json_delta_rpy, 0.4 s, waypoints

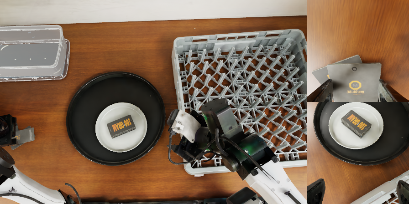R 204 -66 195, 31 61 -73, 89 -46 -1, 78. L 262 501 14, -1 0 -100, 98 18 -1, 49. Camera 23 -7 900, 37 1 -93, -3 -100 -2

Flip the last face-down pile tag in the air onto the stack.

{"right": {"position": {"x": 34.5, "y": 47.9, "z": 19.7}, "rotation": {"roll": 18.3, "pitch": 13.0, "yaw": -6.0}}, "left": {"position": {"x": 12.0, "y": -30.8, "z": 91.2}, "rotation": {"roll": 6.3, "pitch": -16.4, "yaw": -1.2}, "grip": 0.49}}
